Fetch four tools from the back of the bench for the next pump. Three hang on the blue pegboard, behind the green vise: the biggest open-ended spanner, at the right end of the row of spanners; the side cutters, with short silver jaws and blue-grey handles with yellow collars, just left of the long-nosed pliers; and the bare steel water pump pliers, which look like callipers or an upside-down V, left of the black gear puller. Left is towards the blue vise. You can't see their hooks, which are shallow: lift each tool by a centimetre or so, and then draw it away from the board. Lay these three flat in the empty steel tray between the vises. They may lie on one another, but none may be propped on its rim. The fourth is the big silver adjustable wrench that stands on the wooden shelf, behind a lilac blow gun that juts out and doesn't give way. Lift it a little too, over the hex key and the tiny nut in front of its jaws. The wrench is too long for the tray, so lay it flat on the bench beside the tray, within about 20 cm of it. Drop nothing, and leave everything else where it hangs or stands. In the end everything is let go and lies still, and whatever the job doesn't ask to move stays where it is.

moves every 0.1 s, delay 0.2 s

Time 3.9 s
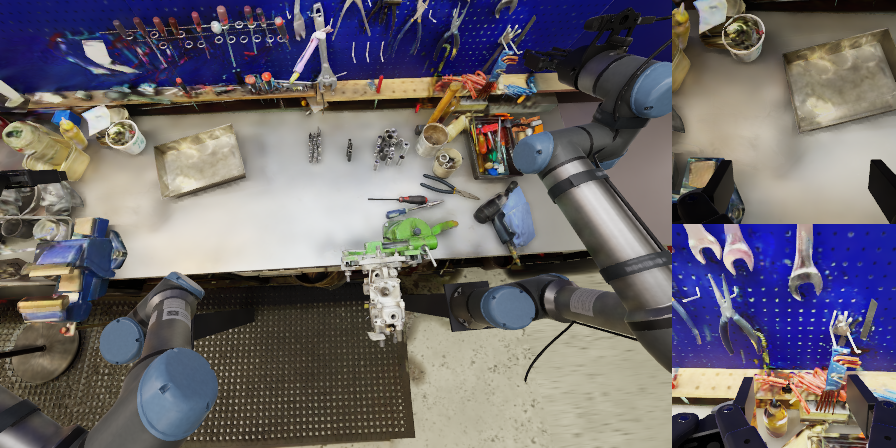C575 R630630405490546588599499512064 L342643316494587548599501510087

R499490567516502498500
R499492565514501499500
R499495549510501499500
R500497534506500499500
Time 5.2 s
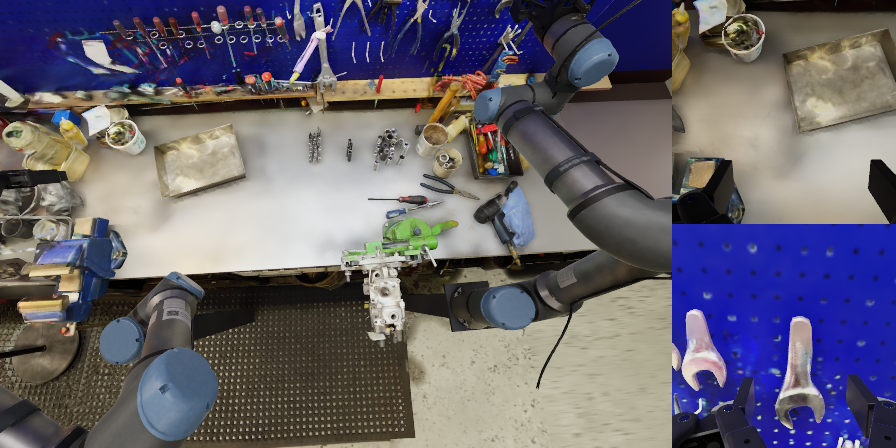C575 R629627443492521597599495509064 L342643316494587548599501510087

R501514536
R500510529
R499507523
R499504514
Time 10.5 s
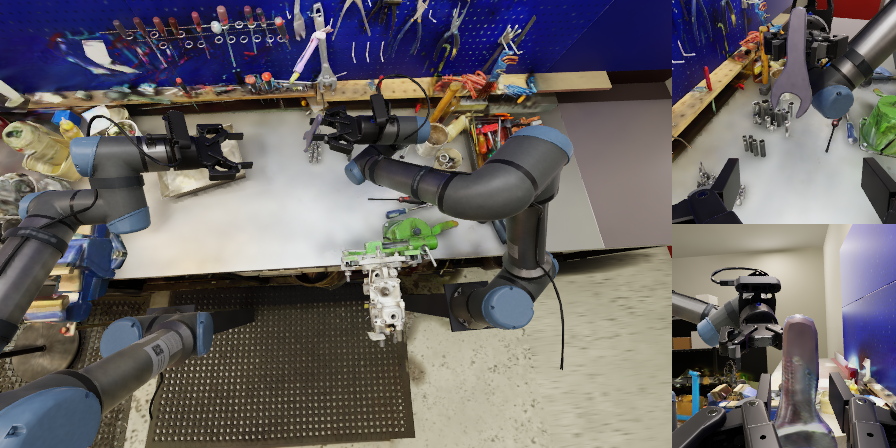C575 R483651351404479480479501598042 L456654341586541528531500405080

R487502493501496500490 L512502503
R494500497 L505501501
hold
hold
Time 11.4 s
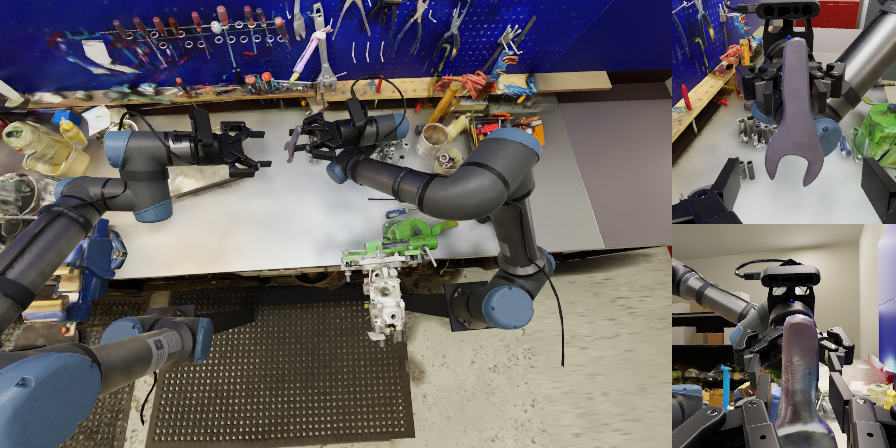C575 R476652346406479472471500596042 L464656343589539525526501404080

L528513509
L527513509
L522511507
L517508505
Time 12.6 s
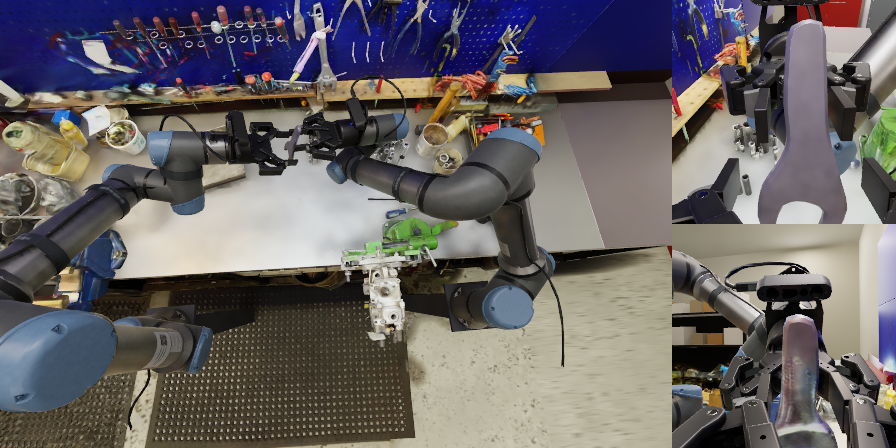C575 R476652346406479472471500596042 L478663347589539525526501404080

L500499500500500501460
L501499500500500500460
L500499500500500500460
L500499500500500500460
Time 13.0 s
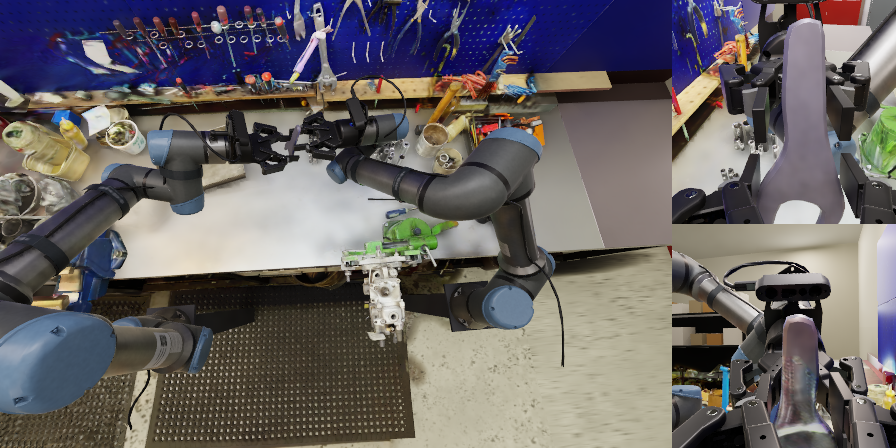C575 R476652347406479472472500596042 L479663347589540524526501404055

R501501499500500500519 L500500500500500500460
R501501499500500500519
R510502503500501500519 L498499500
R518503508499502500514 L496498500
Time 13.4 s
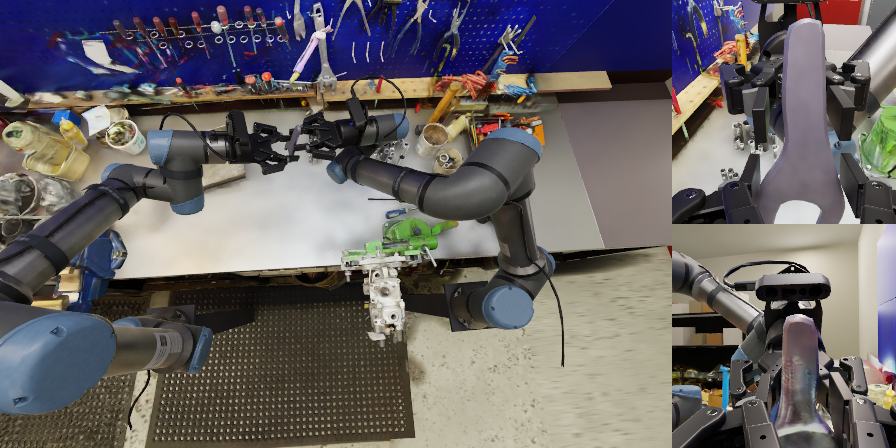C575 R476652346406479472471500596046 L479663347589540524526501404055

R535502520496509500500 L485497500502500502490
R544500529494515500500 L476496500503500505490
R555496543490524499500 L454499508507500513490
R558493549489529499500 L440504515510500520490
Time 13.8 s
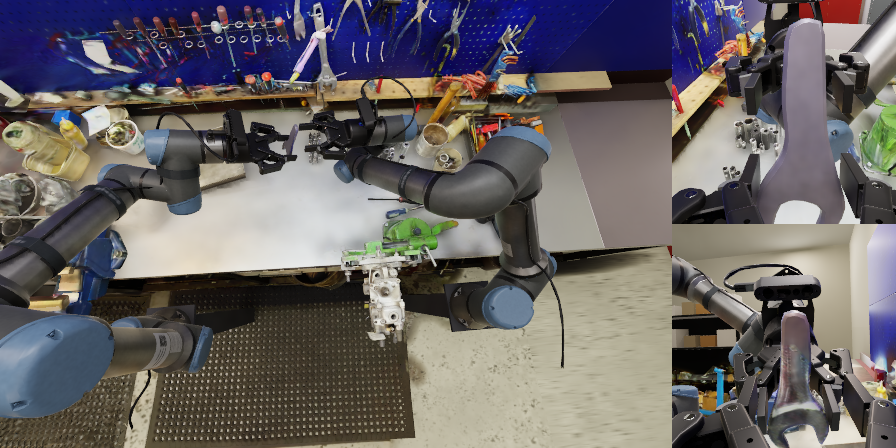C575 R489652354403478485484505599061 L472662347587543525526504404055

R564491557488535497500 L430512526512502526490
R566490560488537496500 L433517530512503527490
R565490561489537494500 L437522535510506528490
R563491559490536494500 L439525535508508528490
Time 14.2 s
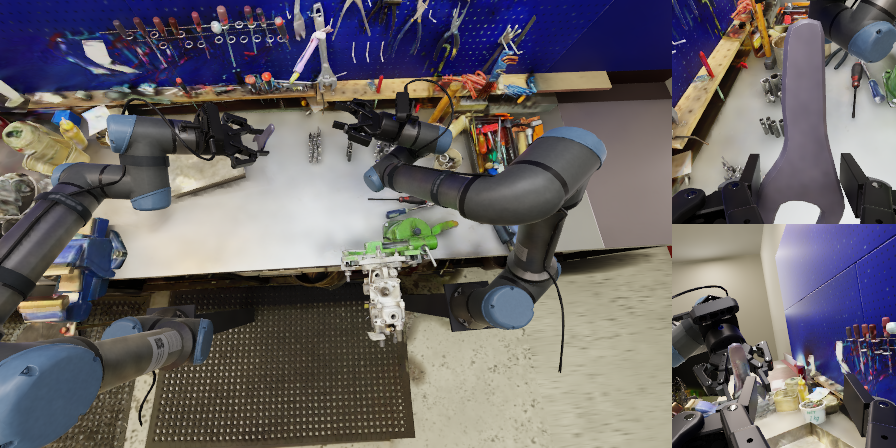C575 R508649371405482524521518596061 L451666355573561530521522405055

R563492560491537491500 L440529538506511529490
R566491562490538490500 L439534538504513529490
R565491562491538488500 L441536538501516529490
R562492560492536488500 L443537537499518528490
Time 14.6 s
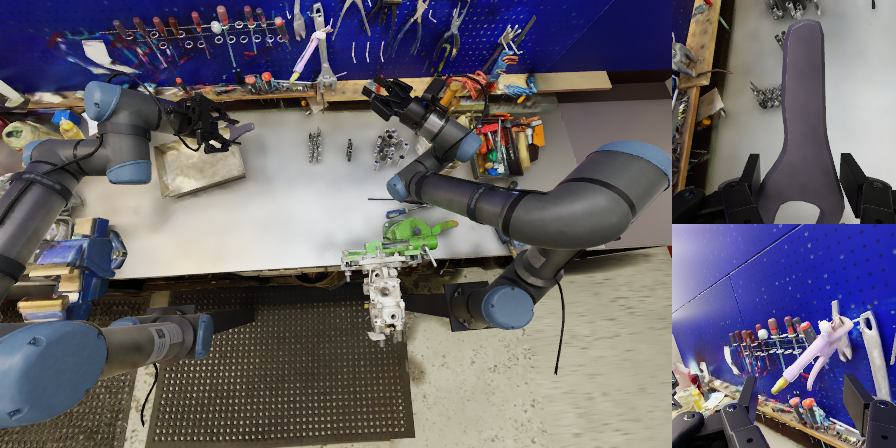C575 R531646394426496567564524573061 L429676368550581529498534406055

R558493560494534487500 L444543538496522528490
R557493560494533486500 L443548539494525528490
R553494560495530486500 L447553537492526526490
R550496559495526487500 L452554533491525523490
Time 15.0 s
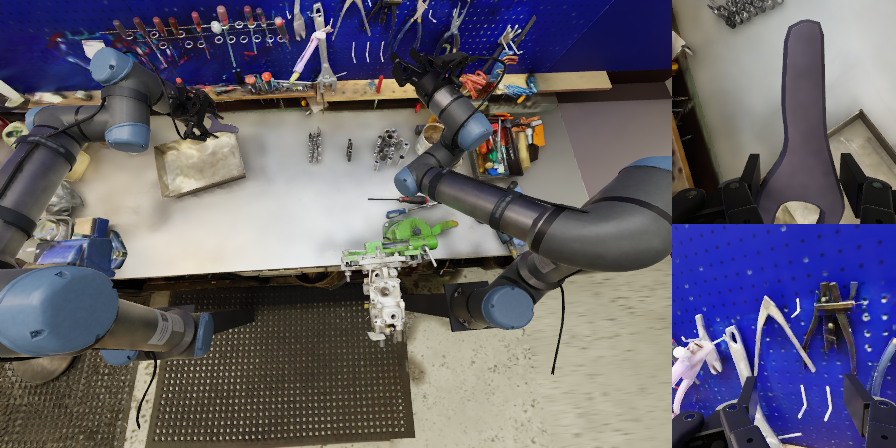C575 R553643416462513592592516535061 L408691382524596516463524410055

R534499545497517492500 L462557527491519517490
R523501531498510495500 L469558523493515513490
R509502513499504498500 L481546514496508506490
R505502507 L488532509498504503490
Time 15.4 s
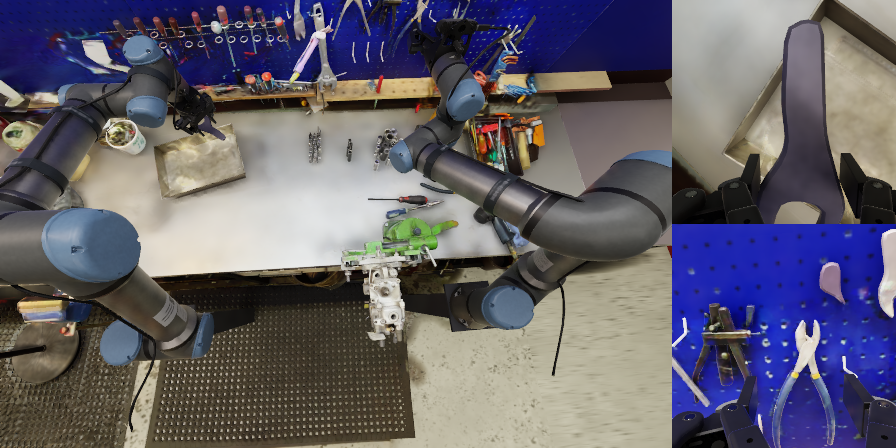C575 R567641433488520597599506511061 L393711393502600502437503422055

R501502501 L495514503
L498507501
hold
hold
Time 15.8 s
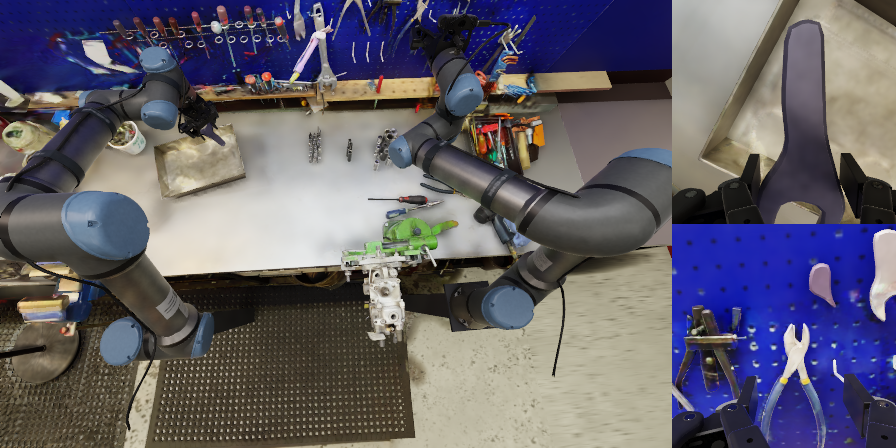C575 R568642434490521597599505509061 L390719395500600500435500424055

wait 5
R500502506 L500507499
R499504511 L500513498
R497508524 L499528497
R497511533 L499537496
R497513538 L499545496
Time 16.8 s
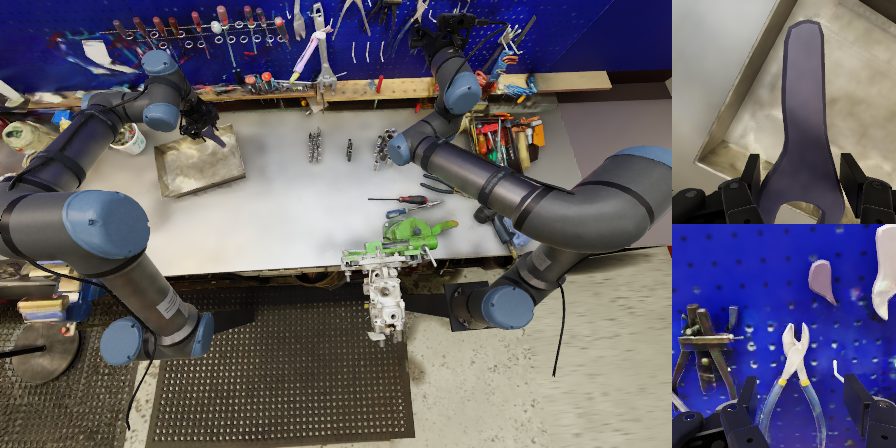C575 R567643438490521597599505509061 L390723395500600500434500424055

R497513537 L500545496500501500490
R497509529 L500541498
R497506523 L500536498
R498503513 L500525500
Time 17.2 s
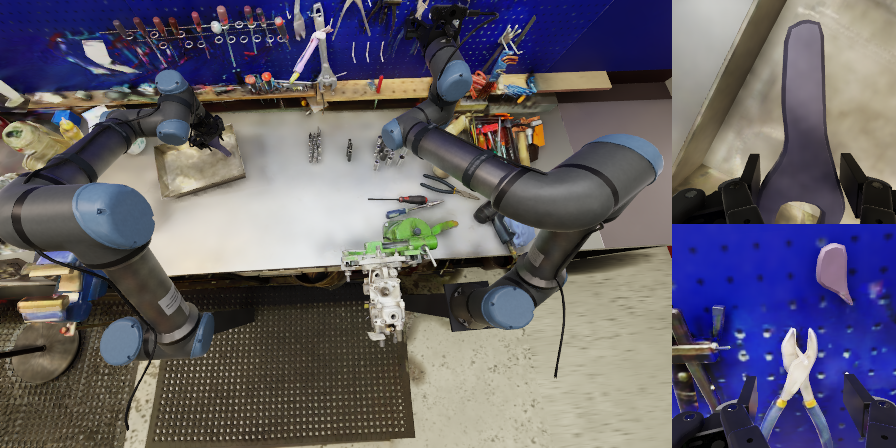C575 R566648452490521597599505509061 L390741394500600500434500425055

R499502509 L500518499
R500501504 L500509500
R500501502 L500506499
L500503500
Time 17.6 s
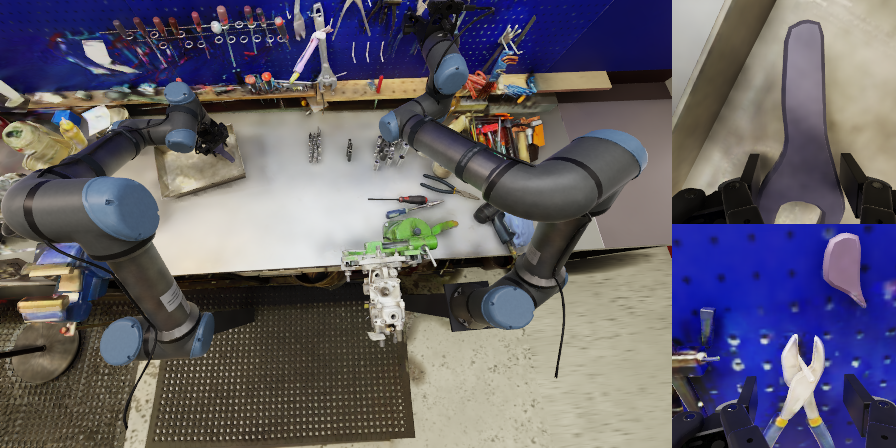C575 R566648455490521597599505509061 L390747393500600500434500425055

hold
hold
hold
hold
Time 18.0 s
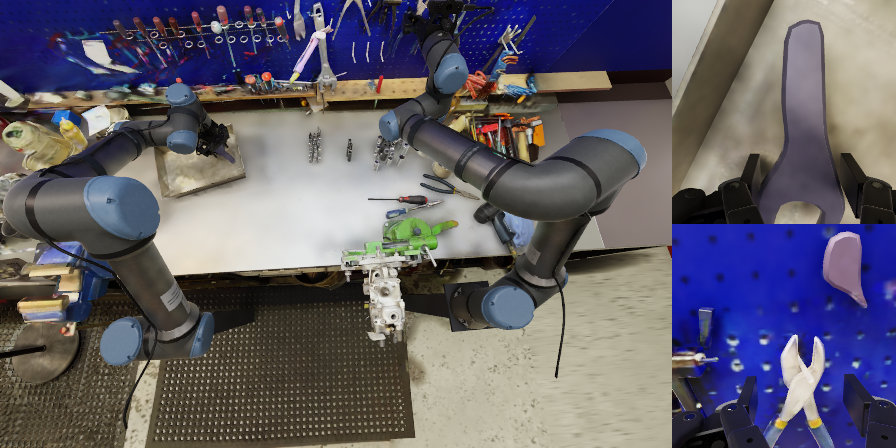C575 R566648455490521597599505509061 L390747393500600500434500425055

R500500500500501501460 L500499500500500500514
R500499500500501501460 L500499500500500500513
R499499500500500500460 L500491499500500500513
R498499500500499500460 L500483500500500500508
R499499500500500500471 L500469500
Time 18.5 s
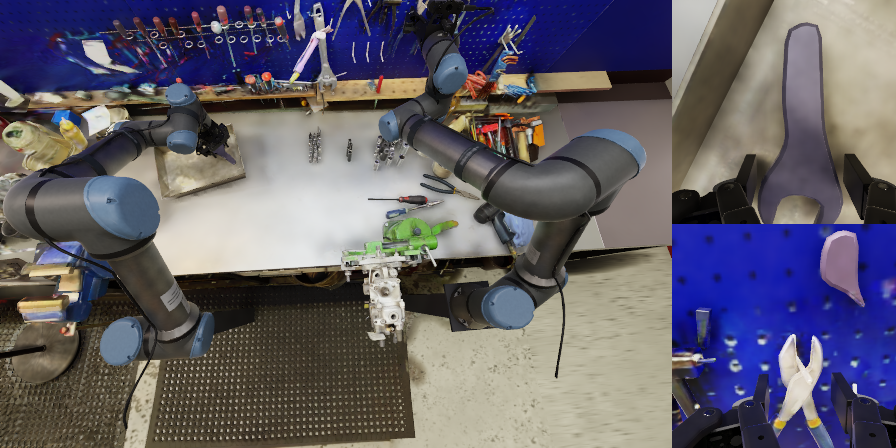C575 R566648455490521597599505509027 L390746393500600500434499425068

R500499500500500500476 L500462501
R500499500500500500476 L500465500
R500499500500500500476 L500473500
L500486500
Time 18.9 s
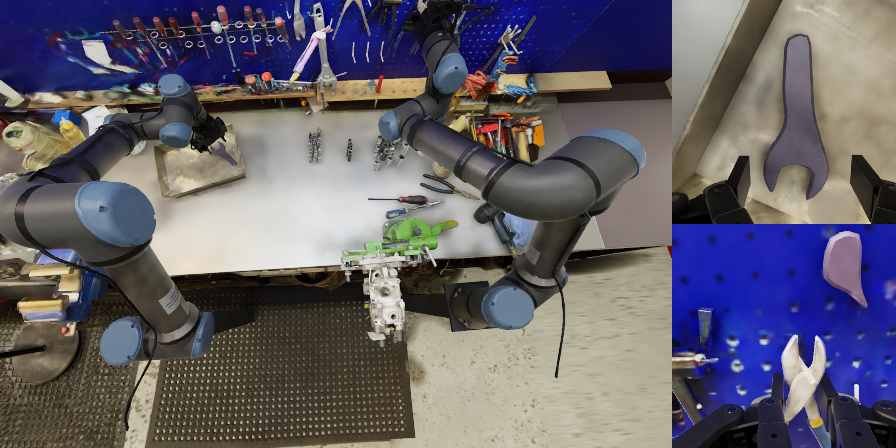C575 R566648455490521597599505509025 L390736393500600500434500425068

L500492500
hold
hold
hold
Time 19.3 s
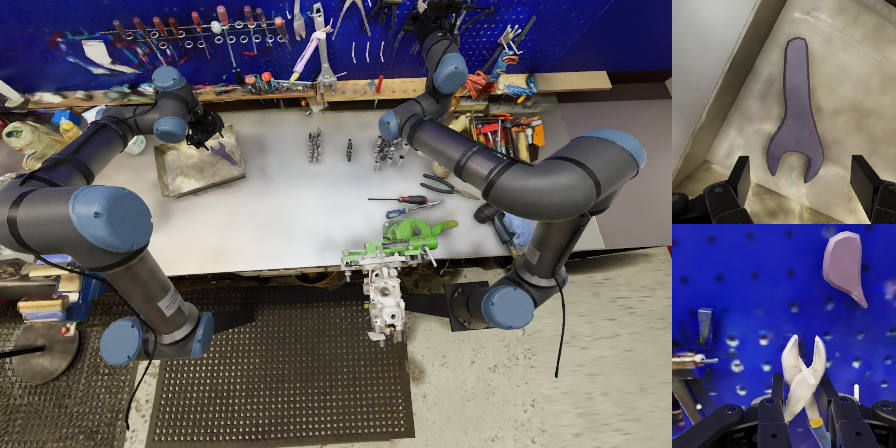C575 R566648455490521597599505509025 L390732393500600500434500425068

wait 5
R500498499 L502493498501498498520
R500497499 L503486497502495495520
R500493499 L509471492504490491519
R500492499 L512462489504487488507
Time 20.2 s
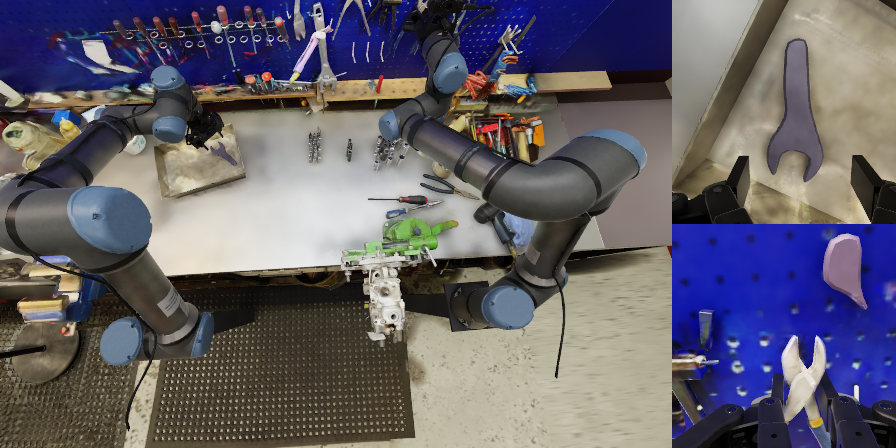C575 R566647455490521597599505509025 L390729392503600501437503423084

R500490493 L520452482505484484500
R501492488 L523449478504482482500
R499496474500498501490 L528450474504482482500
R497500465500497501490 L528453474503484482500
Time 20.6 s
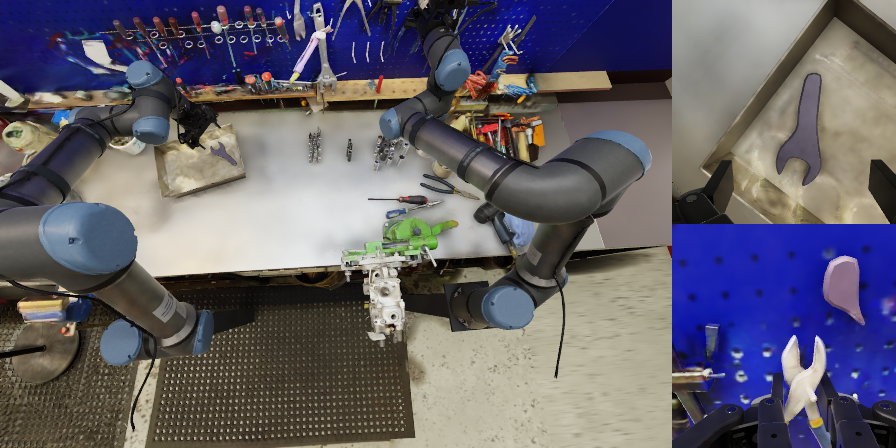C575 R566644453490521597599505509025 L396714387519598508453517413088

R488502449501492504490 L531456472502485481500
R482502442502488505490 L533455470500485480500
R473503438503483508490 L536456468499485480500
R469503441504480508490 L537457467498486480500
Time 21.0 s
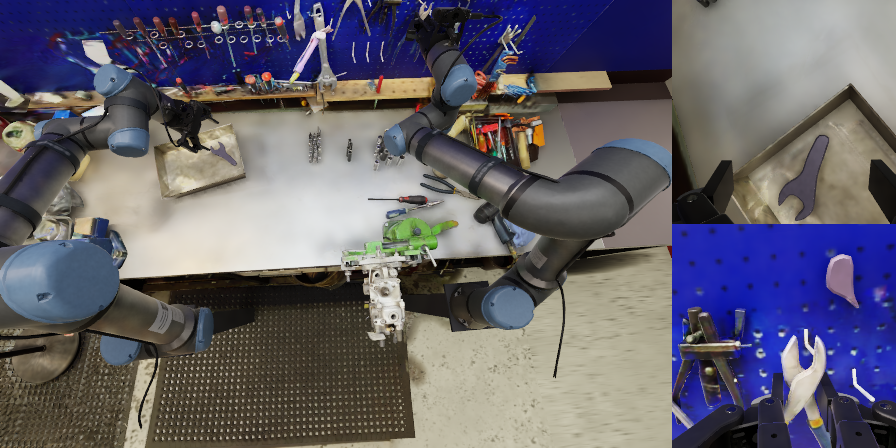C575 R562644437481519596598509517025 L407697377539590517477528407088

R461504442505476509490 L537460468497488480500
R457504441505474510490 L536462469496489480500
R452505441505472510490 L538464469495490480500
R451505442505472509490 L541463467494491479500
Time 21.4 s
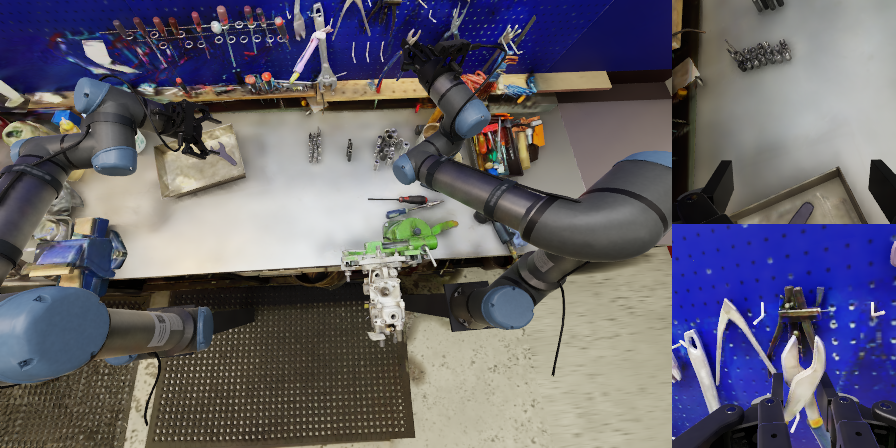C575 R547645412449508586585519549025 L423680363560577522502527404088

R449506444506472508490 L543465468494493479500
R448508445506473508490 L543467469493494480500
R448508448506474507490 L547471470492495480500
R450508451506474506490 L552473470491496480500
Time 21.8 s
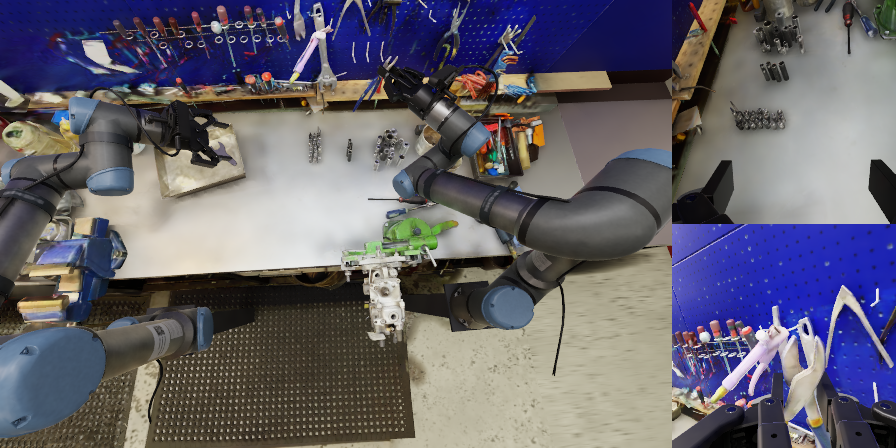C575 R528646392422495563560522577025 L438667352576561523516516403088

R448506451506473505490 L553480475492497483500
R446507450507473505490 L549486480493498487500
R443507450508472504490 L537494488496499492500
R443508451508472504490 L527498492497500494500
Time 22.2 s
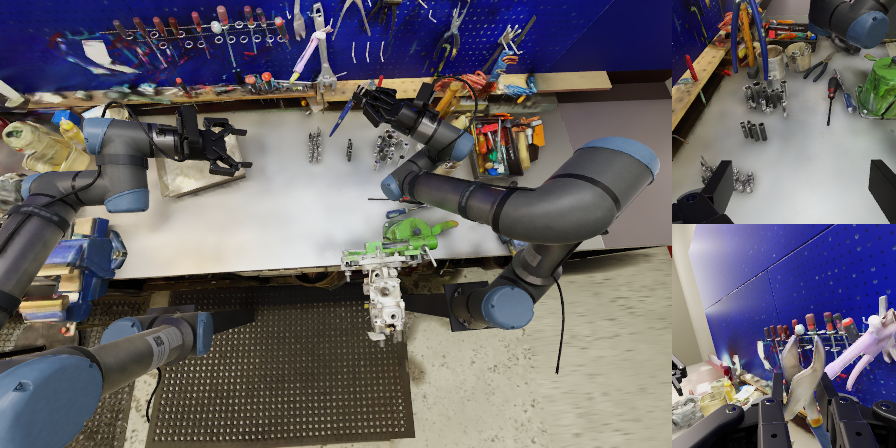C575 R512647375408486536533519592025 L454660344585548522522505403088

R442507453508472503490 L513501497498500497500
R442507453508473503490 L506501498
R447507460508476502490
R453507465508479501490
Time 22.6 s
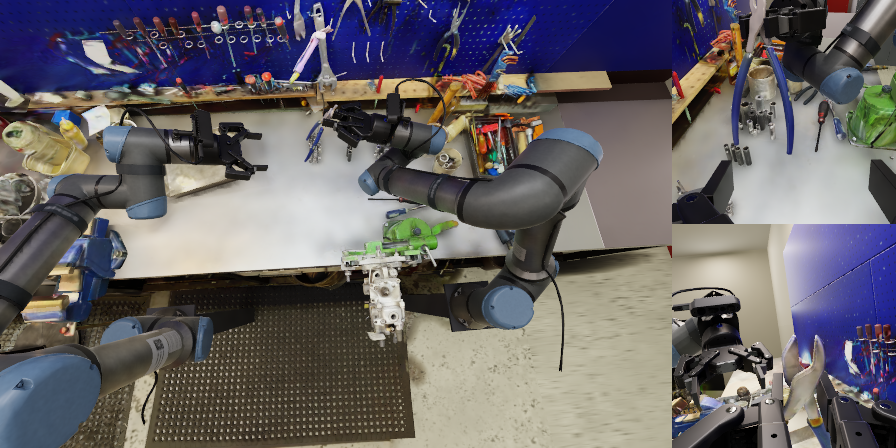C575 R491649358402480500498509600025 L461660342588544520522501403088

R466506476506485501490
R475505483504489500490
R488504493501495500490
R495503497
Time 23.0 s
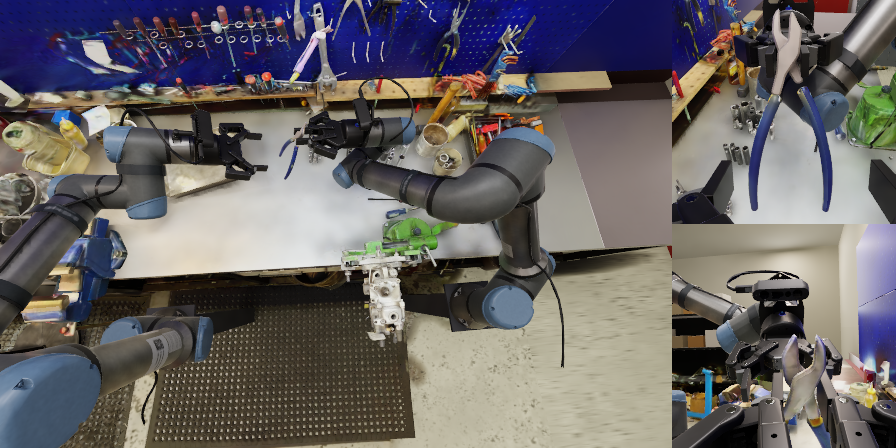C575 R476650347405479476476500597025 L461660342588544520522500403088

R500503500
R500503500
R500502500
R500502501
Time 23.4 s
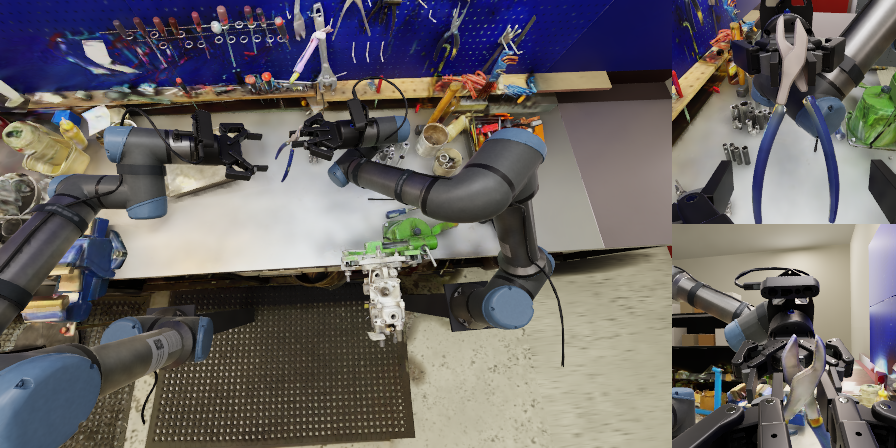C575 R476651346405479475475500597025 L461660342588544520522500403088

R500502501
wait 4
L505502501
L509504502
L518508504
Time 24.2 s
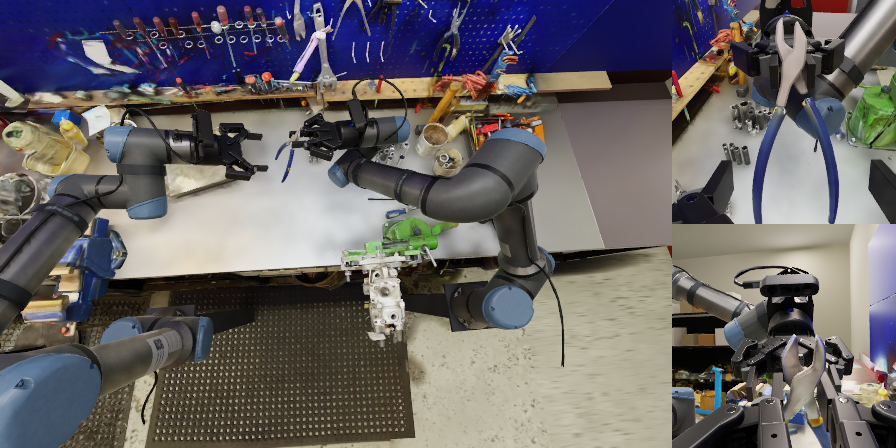C575 R476651347405479476475500597025 L461660342588544520522500403088

L523510506
L527512507
L526512507
L521510505
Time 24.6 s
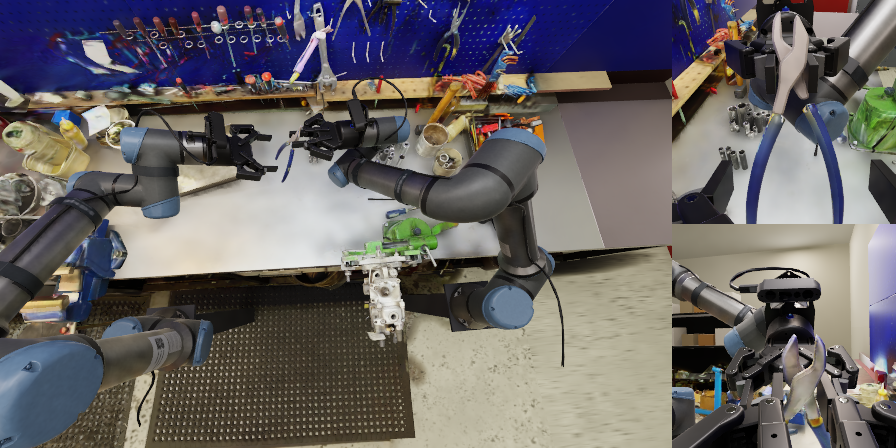C575 R476651347405479476475500597025 L469664344588544520522500403088

L517508504
L511505503
L508503503
L503501502
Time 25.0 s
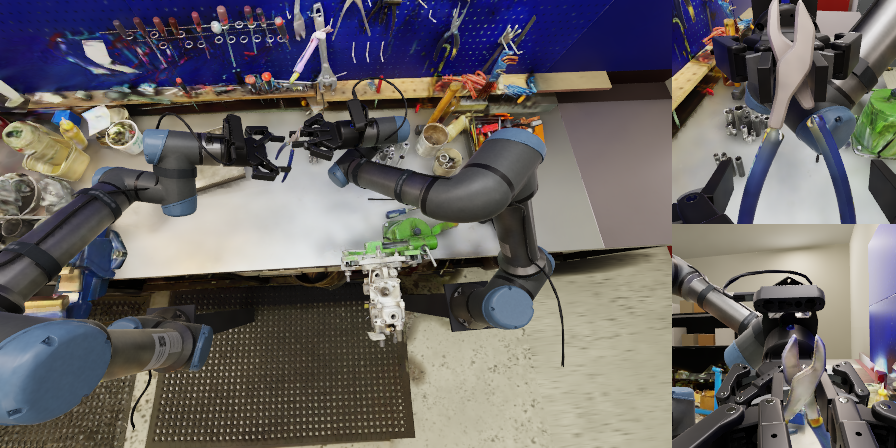C575 R476651347405479476475500597025 L476667345588544520522500403088

hold
hold
hold
L500498501501500501460
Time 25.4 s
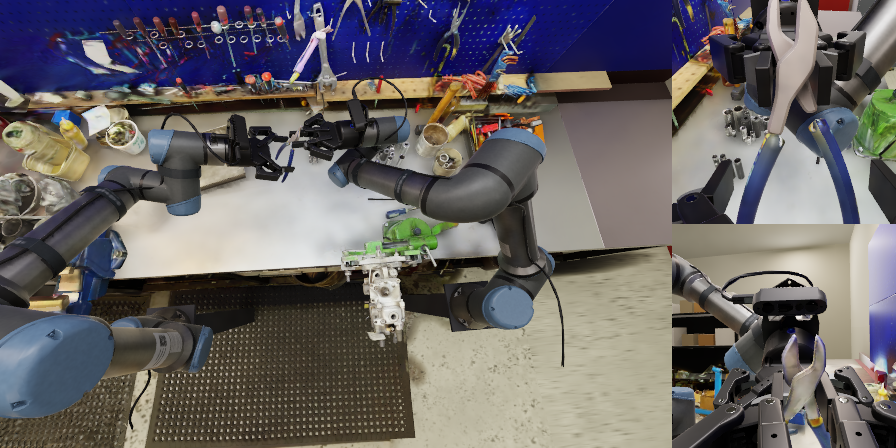C575 R476651347405479476475500597025 L477668345588544520522500403088

L500498501501500501460
L500499500500500500460
L500499499500500500460
L500499499500500500460
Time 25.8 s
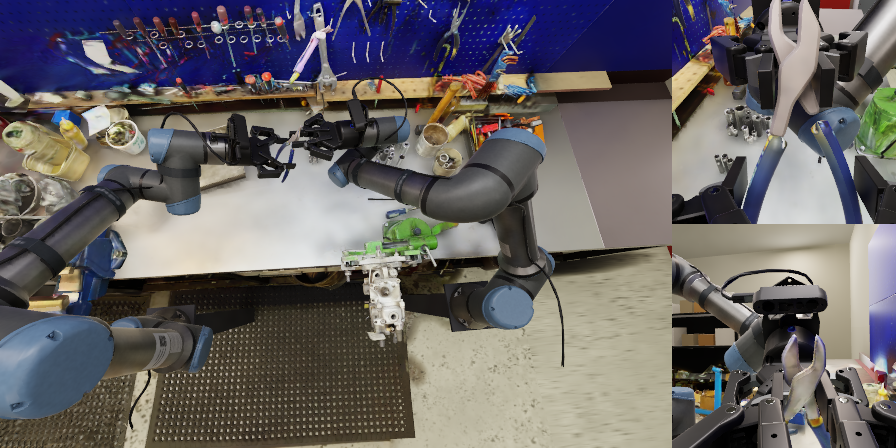C575 R476651347405479476475500597025 L476667346587544520522501403067

L500499500500500500460
L500499500500500500460
hold
R500500500500500500519
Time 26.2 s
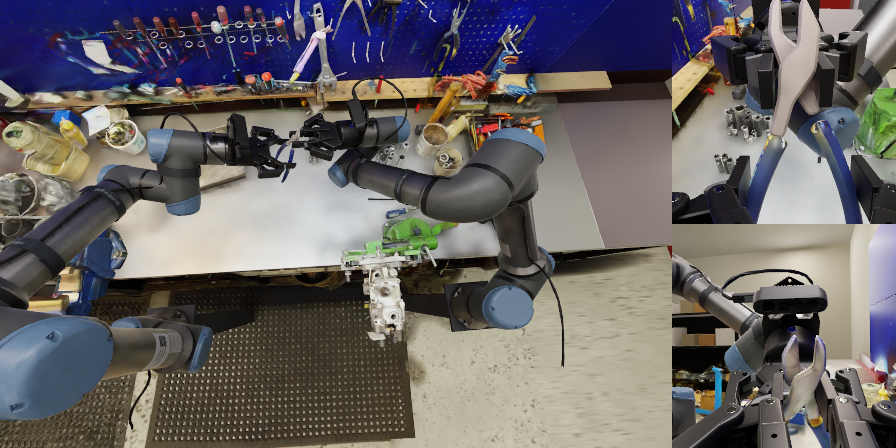C575 R476651347405479475475500597025 L476667346587544520522500403067

R501501500500500500519
R507502503500501500519 L499499500
R512503505500501500512 L498499499
R523502514498507500500 L488497499499499501490
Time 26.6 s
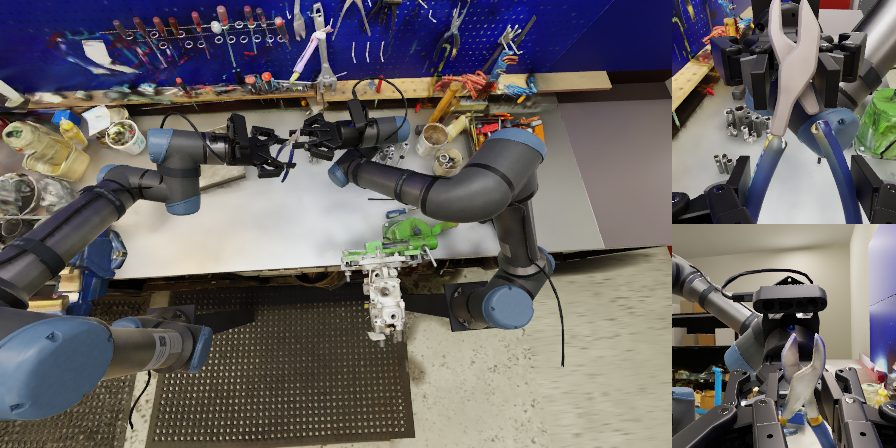C575 R476651347405479476475500597043 L476667346587544520522501403067

R531499521497511500500 L478496499498497502490
R537495536495522499500 L458497503495493506490
R536493545495528499500 L445499505493489510490
R533491551495533497500 L431505511489485514490
